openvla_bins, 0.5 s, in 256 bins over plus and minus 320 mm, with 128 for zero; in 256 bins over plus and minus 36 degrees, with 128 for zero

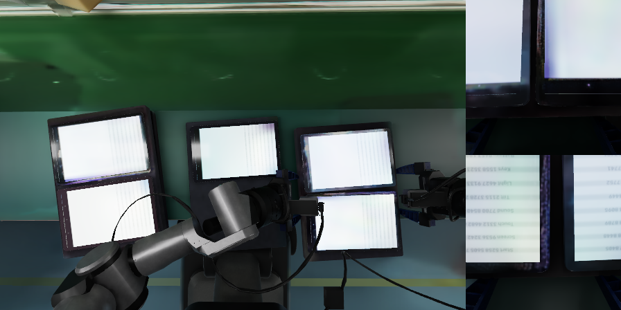R 475 103 697, -27 5 96, -6 -100 4, 99. L 186 119 704, 67 -1 74, 6 100 -4, 99. Camera 734, -1 -4 -100

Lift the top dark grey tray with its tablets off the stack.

133 128 131 128 133 128 248 123 128 136 127 120 128 250
